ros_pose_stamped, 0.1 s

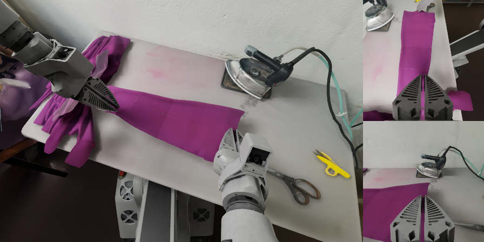R 221 -241 111, 75 -25 -62, -31 -95 0, 8. L 314 134 113, -12 -41 -91, -96 30 0, 8. Base. Camera 75 -72 552, 39 -2 -92, -2 -100 2
right_pose: {position: {x: 0.2208, y: -0.2409, z: 0.1115}, orientation: {x: 0.888, y: -0.144, z: 0.432, w: 0.068}}
right_gripper: {position: 0.0080}
left_pose: {position: {x: 0.3144, y: 0.1339, z: 0.1130}, orientation: {x: 0.579, y: -0.786, z: 0.130, w: 0.173}}
left_gripper: {position: 0.0078}
base: {forward: 0.0000, left: 0.0000, turn_left: 0.000}

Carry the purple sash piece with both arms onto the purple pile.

right_pose: {position: {x: 0.2290, y: -0.2423, z: 0.1125}, orientation: {x: 0.889, y: -0.137, z: 0.433, w: 0.066}}
right_gripper: {position: 0.0000}
left_pose: {position: {x: 0.3155, y: 0.1344, z: 0.1132}, orientation: {x: 0.587, y: -0.780, z: 0.133, w: 0.172}}
left_gripper: {position: 0.0000}
